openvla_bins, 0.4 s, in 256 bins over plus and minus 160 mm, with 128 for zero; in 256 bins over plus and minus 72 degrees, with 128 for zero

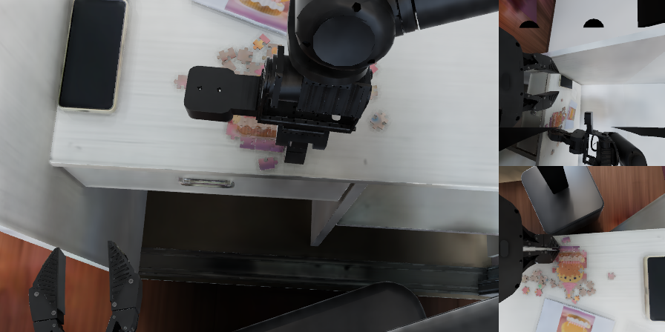R 59 -28 814, 0 24 97, 10 -97 24, 5. L -171 96 651, -14 -86 49, 99 -13 6, 50. Camera 797, 0 -25 -97

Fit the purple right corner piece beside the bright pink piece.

114 127 115 127 126 119 52 128 128 128 128 128 128 118
